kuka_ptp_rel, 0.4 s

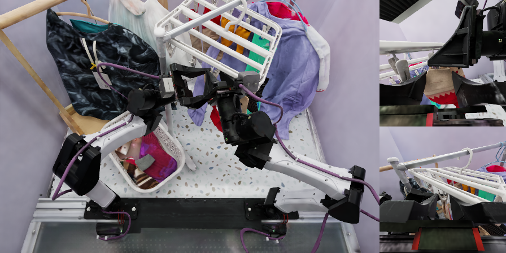R joints 61 68 63 35 46 -12, 277 -59 464, 92 18 34, 26 -95 -18, 33. L joints -36 91 62 71 43 -9, 277 -48 426, 3 -86 50, -91 -23 -34, 68. Camera -165 16 957, 49 -1 -87, 0 -100 1

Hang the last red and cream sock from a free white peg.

R: PTP_REL {A1 0.05, A2 -0.09, A3 -0.13, A4 0.06, A5 0.06, A6 -0.04}
R: GRIP(34.0)
L: PTP_REL {A1 -0.12, A2 -0.02, A3 -0.03, A4 -0.01, A5 -0.08, A6 0.12}
L: GRIP(59.7)
